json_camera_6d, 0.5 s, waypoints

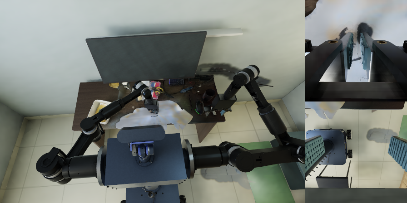R 376 80 1039, -2 51 86, 100 -3 4, 84. L 16 76 1350, 15 36 92, 98 6 -18, 10. Camera 1247, -2 -50 -87
{"right": {"position": [0.376, 0.080, 1.039], "rotation": [-0.049, -0.862, 0.504, 0.999, -0.032, 0.043], "gripper": 0.084}, "left": {"position": [0.016, 0.076, 1.350], "rotation": [0.124, -0.929, 0.348, 0.981, 0.062, -0.182], "gripper": 0.010}}

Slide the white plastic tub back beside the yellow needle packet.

{"right": {"position": [0.376, 0.080, 1.039], "rotation": [-0.048, -0.863, 0.504, 0.999, -0.031, 0.041], "gripper": 0.084}, "left": {"position": [0.016, 0.062, 1.322], "rotation": [0.123, -0.929, 0.348, 0.981, 0.062, -0.183], "gripper": 0.015}}
